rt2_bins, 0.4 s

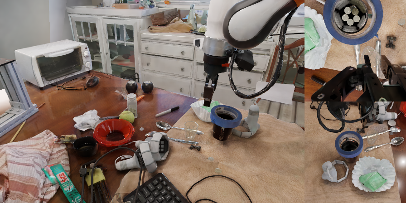R 538 -70 174, 3 0 -100, -17 99 -1, 24. Camera 385 523 511, 47 -73 -50, -85 -53 -1

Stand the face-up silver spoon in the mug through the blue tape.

0 164 127 109 128 129 134 186
